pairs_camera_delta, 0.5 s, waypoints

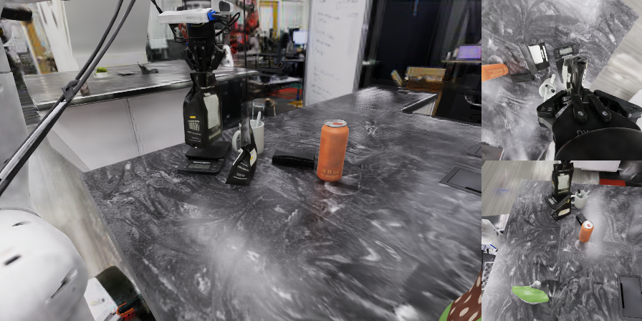R -104 -231 762, 1 90 43, -92 -16 36, 11. Camera 377, -3 -89 -45

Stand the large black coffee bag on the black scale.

position x=+3 y=+23 z=+17 rotation rx=+0.9 ry=+0.4 rz=-0.9 grip=-11
